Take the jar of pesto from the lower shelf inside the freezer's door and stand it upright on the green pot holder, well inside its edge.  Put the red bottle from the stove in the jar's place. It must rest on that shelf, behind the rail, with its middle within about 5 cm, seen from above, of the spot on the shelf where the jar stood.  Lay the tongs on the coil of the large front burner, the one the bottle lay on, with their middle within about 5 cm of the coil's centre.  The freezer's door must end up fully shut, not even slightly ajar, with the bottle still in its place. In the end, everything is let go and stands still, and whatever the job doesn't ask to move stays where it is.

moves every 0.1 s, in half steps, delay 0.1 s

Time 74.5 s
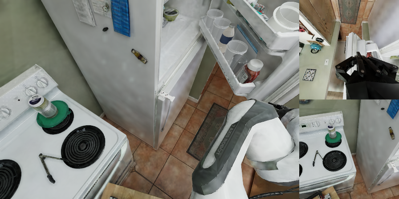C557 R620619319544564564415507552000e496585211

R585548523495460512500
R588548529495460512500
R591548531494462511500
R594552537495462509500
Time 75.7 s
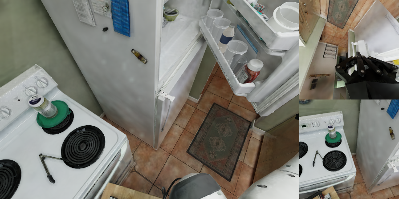C557 R650639321502571570400499505000e534593237

R566558568501472498500
R566560580503468497500
R555550569504476498500
R537548580503478500500
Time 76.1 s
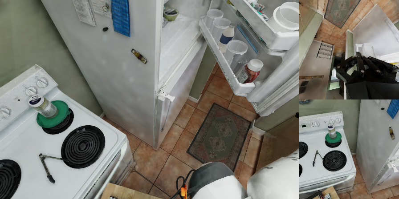C557 R658645327495572569400500492000e547602244

R518540591504482501500
R507532594504482501500
R480526584504486501500
R457524571503490503500
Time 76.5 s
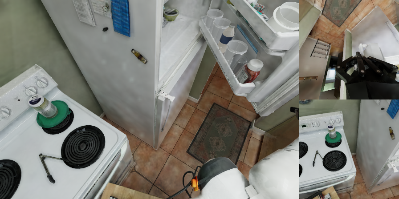C557 R660650337490572568401501484000e554610249

R432520542505496504500
R414516519
R424516504
R407516490502502504500
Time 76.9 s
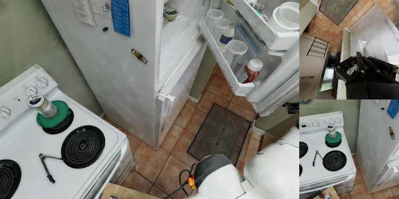C557 R654651344488571569402501482000e552609251

R394518487
R382522486499504502500
R395524489
R390524489500504500500
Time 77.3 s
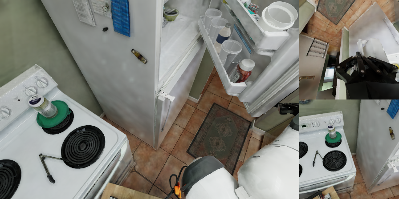C557 R644650342488571569401500483000e542600247

R387524489
R381526487
R398524488498502499500
R394524490498504499500
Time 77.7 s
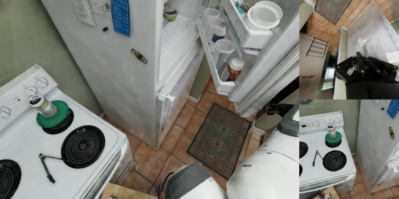C557 R631650342489571570401500485000e532593241

R393524492
R386524494497506500500
R404522493499506502500
R400520495497508503500
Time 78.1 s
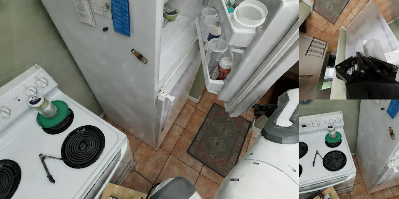C557 R619651341490570570401501485000e523588234

R396520497497508503500
R390520498497510500500
R408518499497508500500
R402518499497508500500
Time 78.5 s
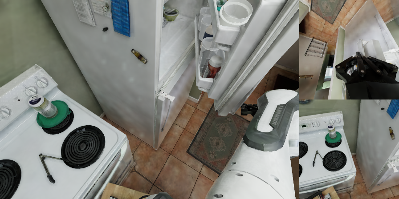C557 R606651342491570571401501487000e515586228

R401518501496508502500
R397518503496510502500
R413516501496508502500
R408516504497508500500
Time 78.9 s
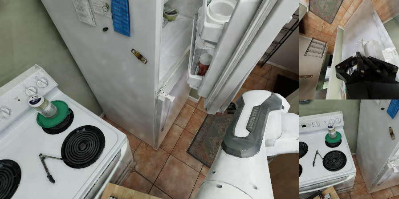C557 R593651343493570571401500489000e508584222

R407516506497508500500
R400518508497510500500
R417516506497508500500
R413516508497508500500
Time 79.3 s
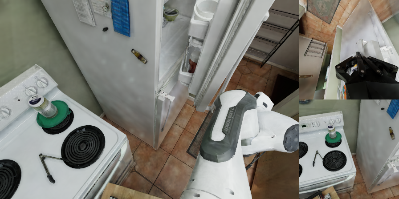C557 R581652346494570571400500491000e503584217

R410516511497508500500
R405516515497510500500
R427516510497508500500
R422514513497508500500
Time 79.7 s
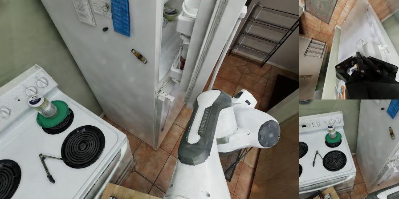C557 R569652348495570571400500493000e498584213

R420514515497510500500
R425514516497510500500
R417514519496510499500
R410514524497508500500
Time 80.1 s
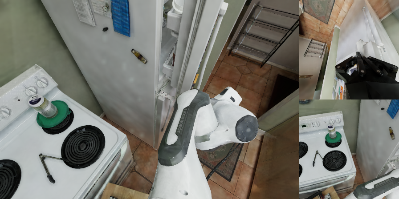C557 R558652352497570571400500495000e495585211

R428514518497508500500
R431514518497508500500
R435514519498508499500
R438514521498508499500
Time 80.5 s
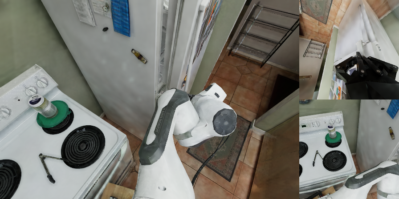C557 R547652356498570571400500497000e493585210

R438514521498508499500
R442514520497506500500
R438514521
R436514525
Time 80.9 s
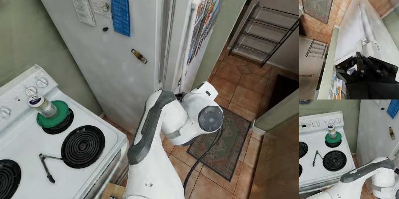C557 R543652358501570571400502500000e491585210

R431514526
R442514522
R463510516
R487508510
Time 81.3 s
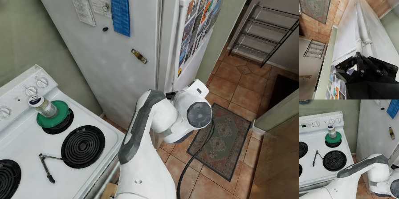C557 R535653360500571570400501499000e490586210

R494508508
R504500485
R513492462
R506486433
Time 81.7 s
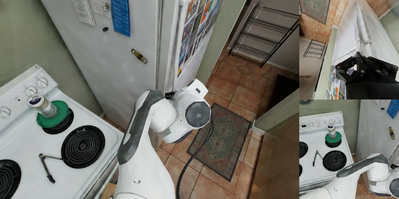C557 R535653360500571571400501499000e489586209

R494482407
R483486411
R467468408
R457452407
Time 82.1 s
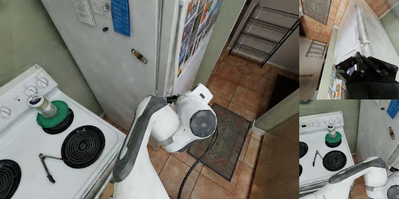C557 R536649352501570571400501500000e485588201

R457426417
R460406426
R476432444
R490462465
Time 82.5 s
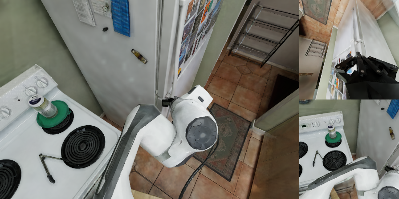C557 R529637342500570571400501499000e478593190

R498490483
R505506494495504503500
R507512498495504503500
R507512498496502502500
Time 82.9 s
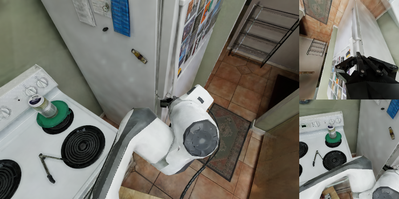C557 R528633339501570572400501500000e475596186

R503508500
R502506501
hold
hold
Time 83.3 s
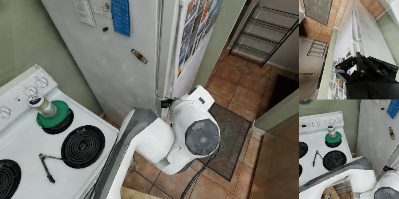C557 R529634338501571571400500501000e475596186

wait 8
R495500503e502498501
R477506509497498503500e512494502
R452518520493494505500e527488502
R419530532489488507500e547480505
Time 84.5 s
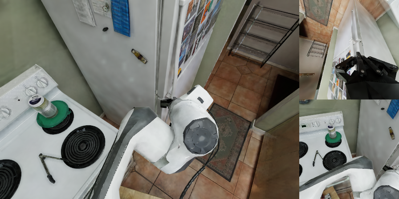C557 R527635339501571570400500501000e476595187

R383544541485482508500e568474512
R351554548482478509500e581468521
R321564549481476507500e591464534
R296570546479474506500e596462551
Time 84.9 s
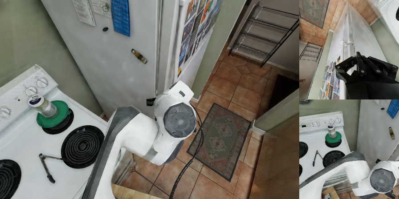C557 R511641343494577563400497493000e483593188

R273578538479470503500e593460567
R251584525479468503500e587462583
R233590505480466502500e575466598
R310566504486476501500e551476579
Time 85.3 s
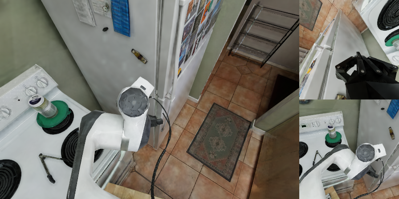C557 R476653346485584551402495479000e494588194

R301570486488474498500e538480586
R285576462490472497500e524484593
R242590429488466495500e512486601
R299570442491474498500e505490579
